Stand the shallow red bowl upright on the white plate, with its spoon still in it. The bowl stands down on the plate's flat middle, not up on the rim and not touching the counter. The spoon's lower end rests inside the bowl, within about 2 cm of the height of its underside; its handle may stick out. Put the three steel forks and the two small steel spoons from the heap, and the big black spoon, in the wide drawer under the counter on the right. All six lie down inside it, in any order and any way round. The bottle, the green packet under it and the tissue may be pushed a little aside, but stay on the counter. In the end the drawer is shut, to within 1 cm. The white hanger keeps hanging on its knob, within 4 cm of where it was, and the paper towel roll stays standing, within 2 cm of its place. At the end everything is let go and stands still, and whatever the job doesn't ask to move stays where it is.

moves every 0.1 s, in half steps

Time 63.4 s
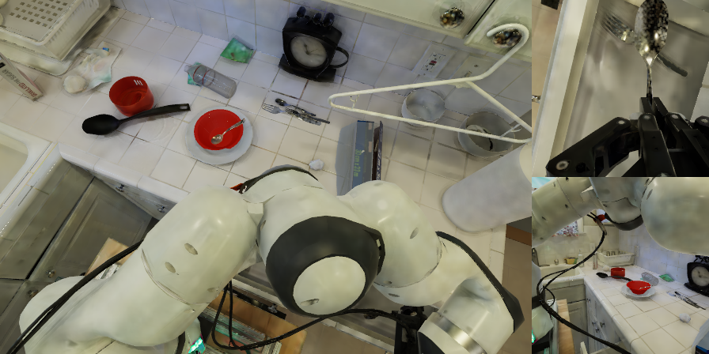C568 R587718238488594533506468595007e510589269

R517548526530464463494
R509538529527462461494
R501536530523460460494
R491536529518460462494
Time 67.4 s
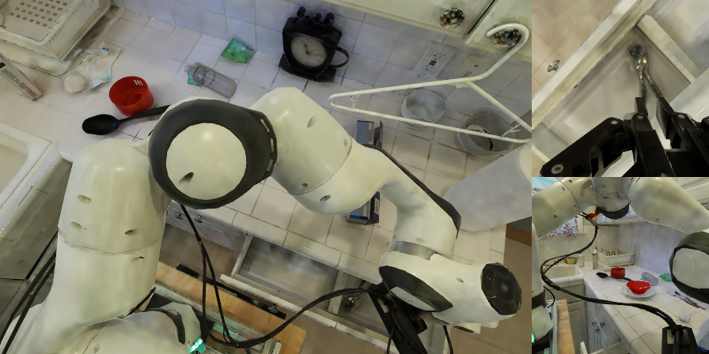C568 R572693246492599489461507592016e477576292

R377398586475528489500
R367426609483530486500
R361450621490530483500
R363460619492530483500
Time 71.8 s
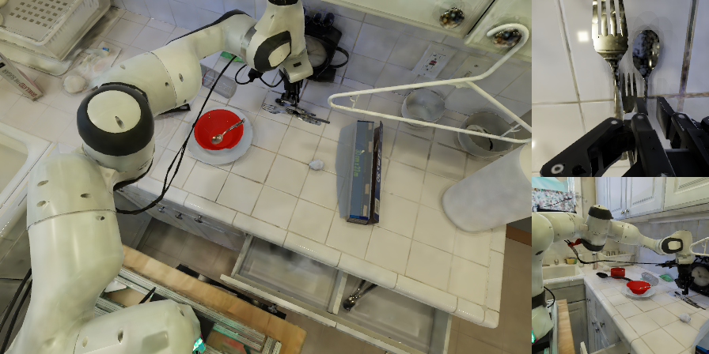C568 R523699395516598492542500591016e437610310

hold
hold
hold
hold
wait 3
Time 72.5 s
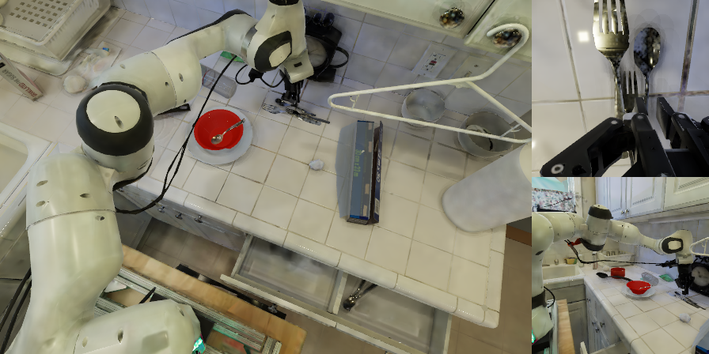C568 R523698395515599492542500591016e437610310

hold
hold
hold
hold
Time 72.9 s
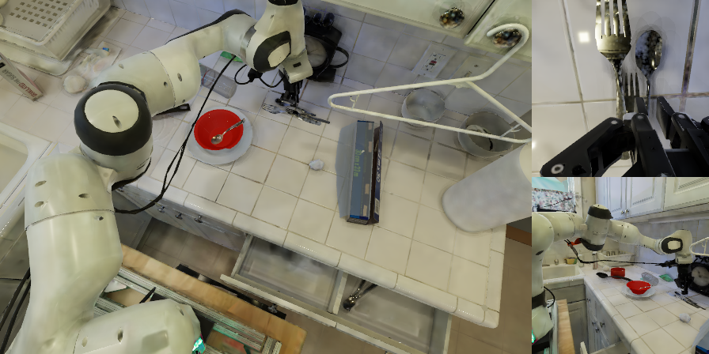C568 R523698395515599492542501591016e436610310

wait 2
R502506502
R502512504
R502516504
R504520504
R506522505
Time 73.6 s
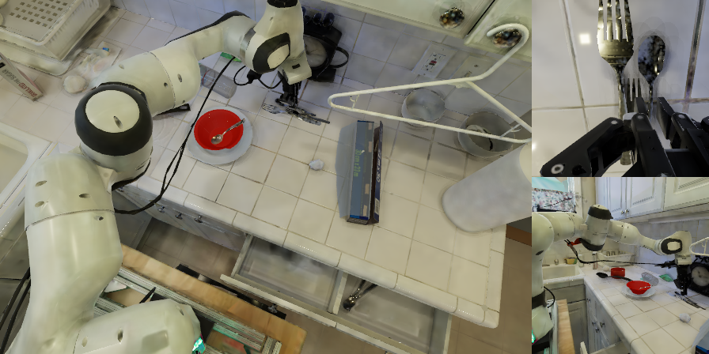C568 R522700395514599492542501591016e436610310

R507522505
R509518505e514504502
R514514504e514502502
R514510502
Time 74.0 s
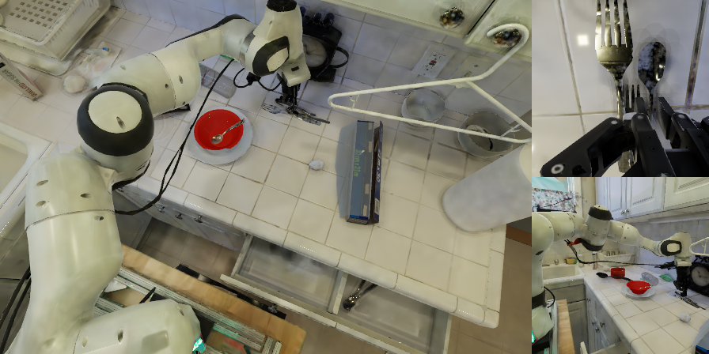C568 R521702395515599493541500591016e437610310

R512504499
R510504499
R510504499
R510504499
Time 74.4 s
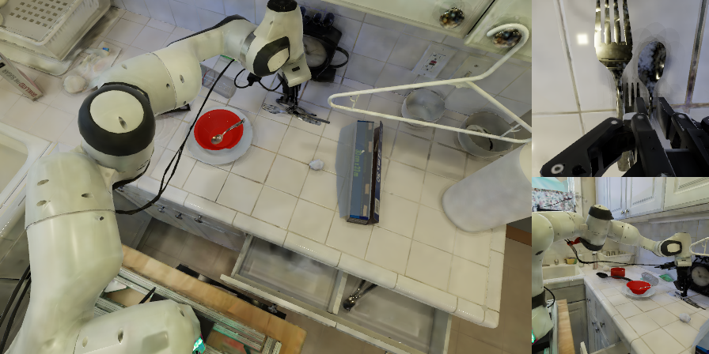C568 R522702395515599493541500591016e437610310

R508504501
R504504502
R502504504
R500504504
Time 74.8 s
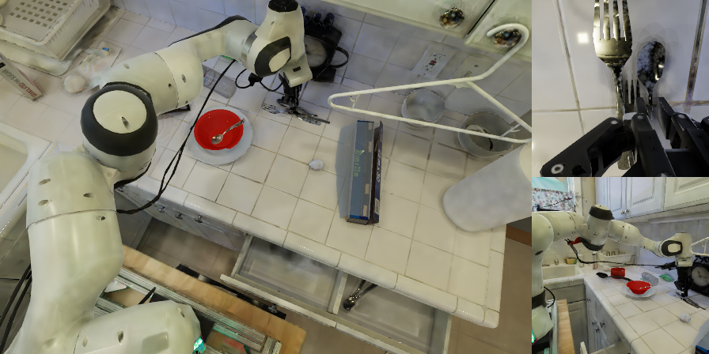C568 R523702395515599493541500591016e438610310

hold
R502498504
R502496502
hold
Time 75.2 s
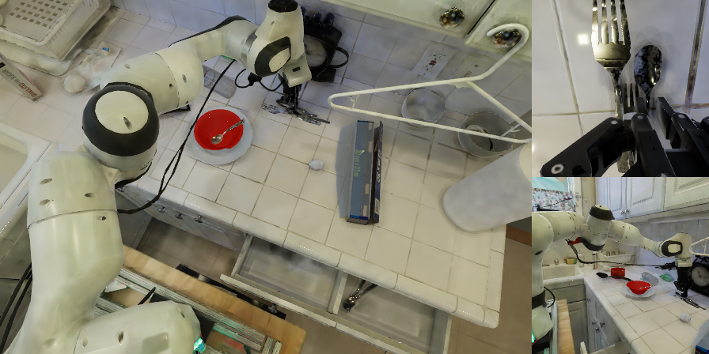C568 R522703396515599493542500591016e438610310

R504498498
R504498498
R504498498
R504498498
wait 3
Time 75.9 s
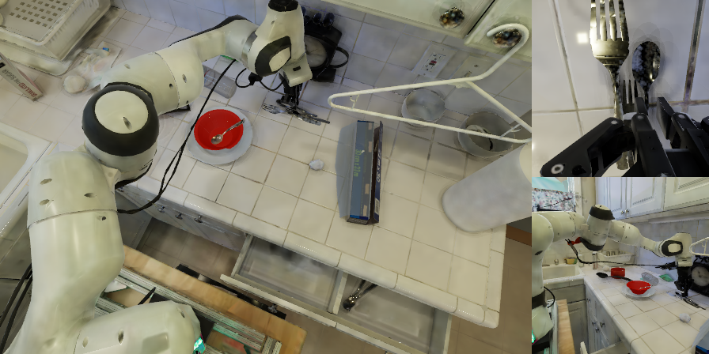C568 R523702395515599493542500591016e438610310

hold
hold
hold
R496500500500502500484
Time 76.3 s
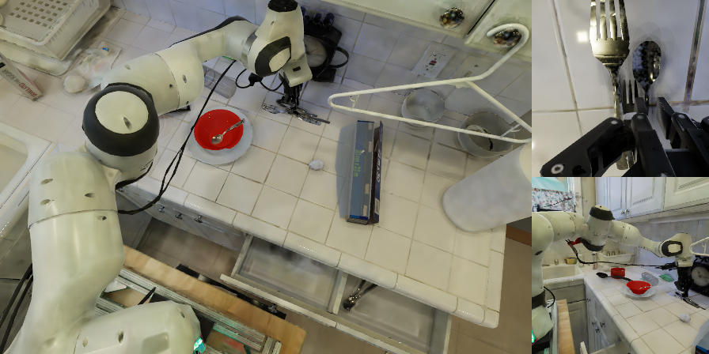C568 R523703395516598493542500591015e438610310

R496500500500502500484
R496500500500502500487
R498500500500500500492
R498500500500500500492
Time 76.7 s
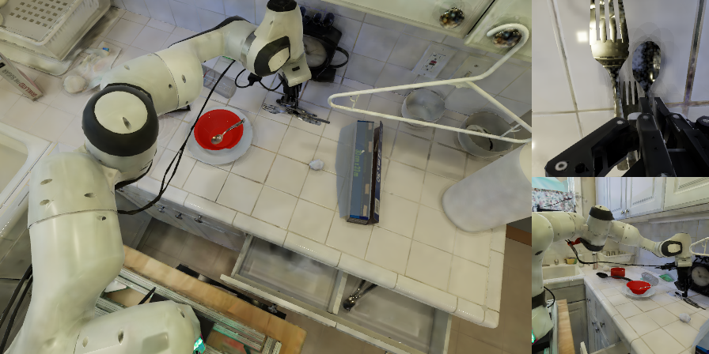C568 R523702396516598492542500591009e438610310

R500500498500500500492
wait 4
R498480498
R498460500
R496436496
R491422491
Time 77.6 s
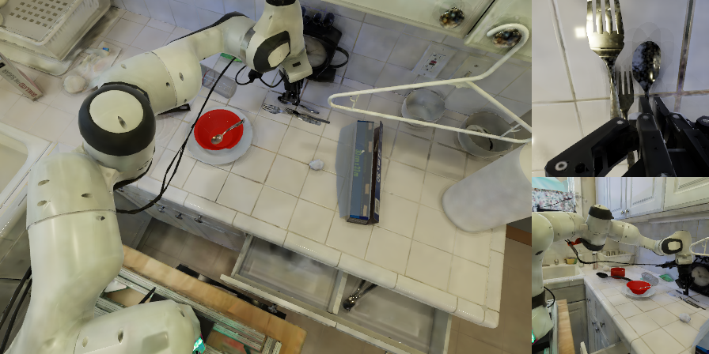C568 R524698396518598492542499591009e437609310

R484408480
R479398471499500506492
R479422471499500508492
R481452476499498508492
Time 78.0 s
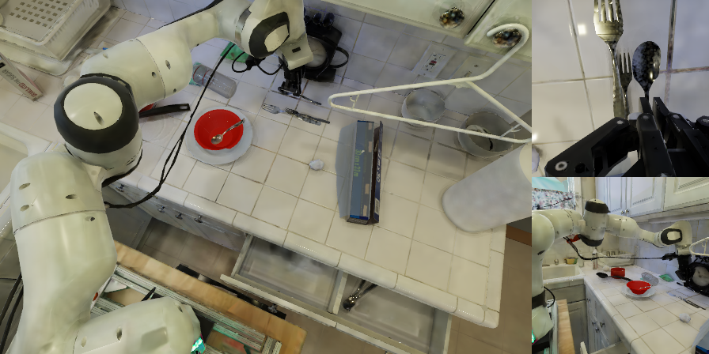C568 R523685395519598493544498590009e434604309

R484480480499496508492
R490496481497496508492
R492500483497494506492
R494500485497494506492
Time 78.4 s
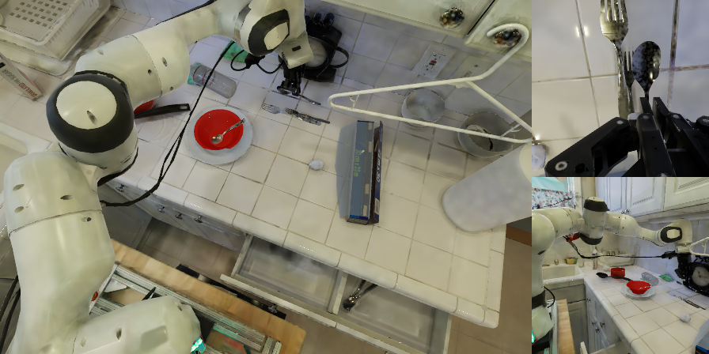C568 R523684394518598492544499590009e433602309

R491498491499494506492
R491496495499496506492
R492494499
R494494501
